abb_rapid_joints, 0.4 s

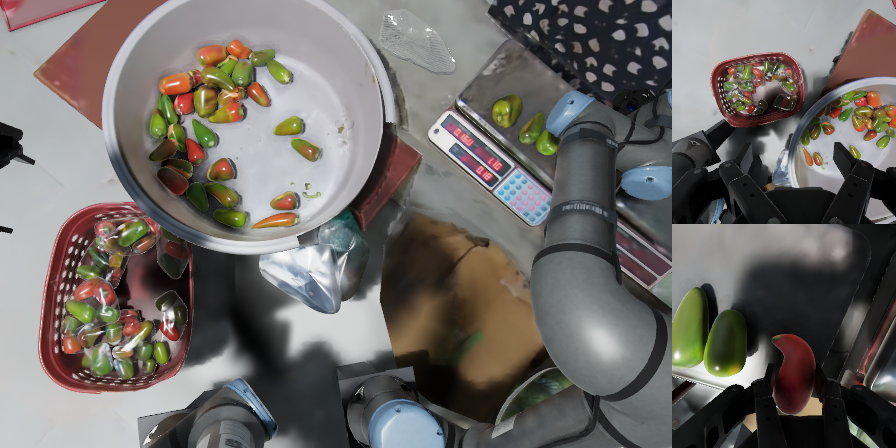R joints -128 -122 -84 -63 90 -8, 451 -725 338, 0 0 -100, -51 -86 0, 44. L joints -62 -82 -88 -99 89 -42, 446 282 650, 3 -2 -100, 93 -36 3, 88. Camera 240 -53 1290, 16 -12 -98, -16 -98 9
T_ROB_R: MoveAbsJ [-128.1,-122.3,-84.4,-63.3,90.2,-7.9], vmax, fine, tool0;
T_ROB_R: g_MoveTo 44.2;
T_ROB_L: MoveAbsJ [-62.4,-82.0,-87.7,-99.4,88.8,-41.8], vmax, fine, tool0;
T_ROB_L: g_MoveTo 87.6;

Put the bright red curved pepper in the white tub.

T_ROB_R: MoveAbsJ [-128.1,-121.2,-83.2,-65.5,90.2,-7.9], vmax, fine, tool0;
T_ROB_R: g_MoveTo 3.6;
T_ROB_L: g_MoveTo 87.4;
